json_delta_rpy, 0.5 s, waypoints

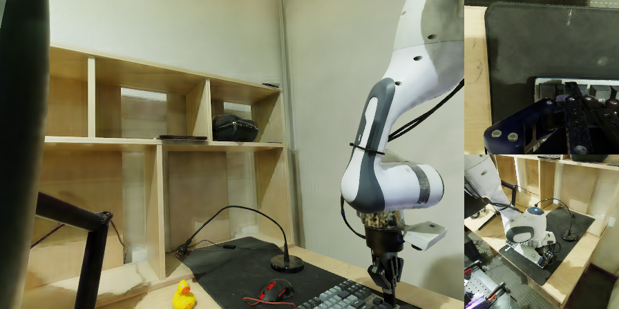R 403 -215 51, -1 0 -100, 3 100 0, 0. Camera 148 390 367, 82 -56 7, -56 -83 -5

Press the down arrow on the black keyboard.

{"arm": {"position": {"x": 3.8, "y": -3.6, "z": -14.9}, "rotation": {"roll": -0.5, "pitch": -0.5, "yaw": 0.2}}}
